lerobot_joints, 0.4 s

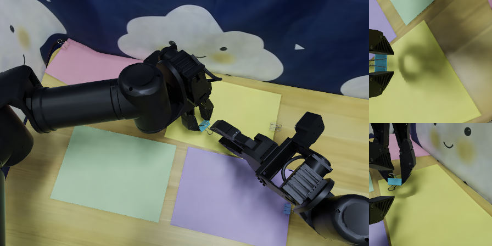R joints -46 -62 82 -138 -139 -24 -34, 373 -18 97, 42 62 -67, -34 -58 -75, 46. L joints -65 35 -78 -109 171 -36 82, 405 36 62, -17 -23 -96, 81 -58 0, 29. Camera 174 33 793, 29 6 -96, 19 -98 0
{"right_j1.pos": -46.4, "right_j2.pos": -61.8, "right_j3.pos": 81.9, "right_j4.pos": -137.8, "right_j5.pos": -139.2, "right_j6.pos": -23.6, "right_j7.pos": -34.3, "right_grip.pos": 43, "left_j1.pos": -64.6, "left_j2.pos": 35.5, "left_j3.pos": -78.0, "left_j4.pos": -108.7, "left_j5.pos": 171.4, "left_j6.pos": -35.5, "left_j7.pos": 81.9, "left_grip.pos": 27}

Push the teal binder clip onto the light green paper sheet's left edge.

{"right_j1.pos": -43.7, "right_j2.pos": -60.2, "right_j3.pos": 82.4, "right_j4.pos": -138.2, "right_j5.pos": -138.2, "right_j6.pos": -28.6, "right_j7.pos": -32.6, "right_grip.pos": 44, "left_j1.pos": -64.7, "left_j2.pos": 35.5, "left_j3.pos": -77.8, "left_j4.pos": -108.9, "left_j5.pos": 171.4, "left_j6.pos": -35.6, "left_j7.pos": 82.0, "left_grip.pos": 17}
